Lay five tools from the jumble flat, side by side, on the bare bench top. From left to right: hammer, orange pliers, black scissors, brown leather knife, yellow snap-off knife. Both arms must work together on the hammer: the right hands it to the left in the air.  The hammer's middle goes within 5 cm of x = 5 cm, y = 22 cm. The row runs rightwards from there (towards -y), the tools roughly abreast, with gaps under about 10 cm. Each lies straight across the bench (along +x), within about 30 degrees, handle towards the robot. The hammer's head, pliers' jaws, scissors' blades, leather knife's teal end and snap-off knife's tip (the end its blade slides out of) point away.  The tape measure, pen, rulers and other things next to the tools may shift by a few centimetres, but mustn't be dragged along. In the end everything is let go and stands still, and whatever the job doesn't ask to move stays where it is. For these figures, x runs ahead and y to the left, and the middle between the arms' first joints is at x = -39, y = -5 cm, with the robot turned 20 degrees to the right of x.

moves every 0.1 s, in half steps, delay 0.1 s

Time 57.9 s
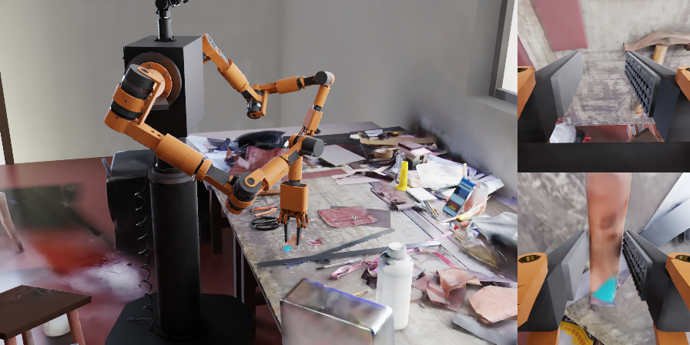C520 R525712666499600499593501465030e484649605 L542691827467594494519501402037e498632849

R501498544500410498500e510492535
R501498544500410498500e503500540
R499498544500410500500
R499500542500410500500
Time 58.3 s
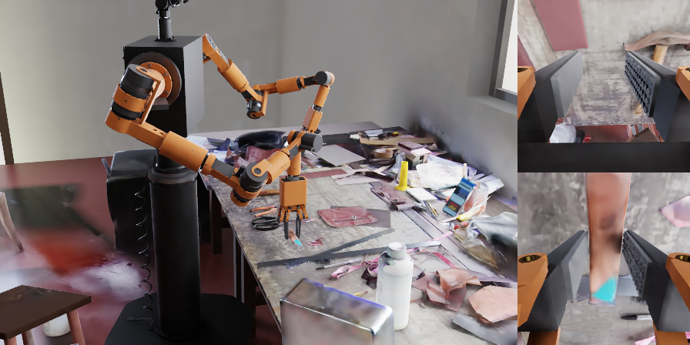C520 R525712675500600499593501536030e487646611 L542691827467594494519501402037e498632849

R501500544502410500500e504494536
R501500546502410500500e497500545
R498502551500412500500
R496506555500410500500
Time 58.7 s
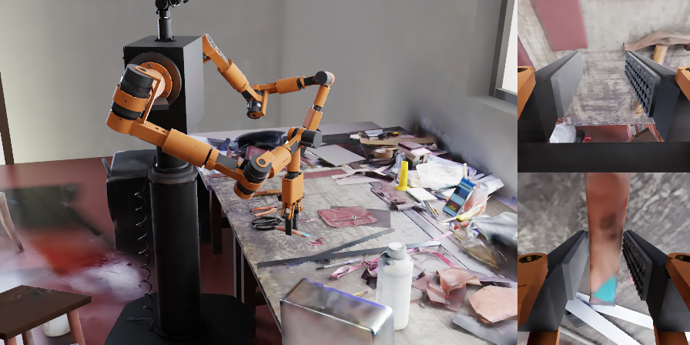C520 R525713685500600500546500589030e489643619 L542691827467594494519501402037e498632849

R499506561500410500500e500490554
R500516568500426498500e486500572
R497526579502442500500
R497532557500470500500
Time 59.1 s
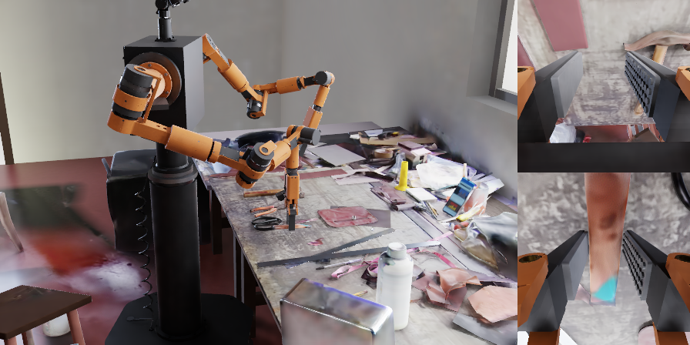C520 R525715698500600500485500599030e490640630 L542691827467594494519501402037e498632849

R498534530
R500526514e467526530
R498522504e464532522
R494514503
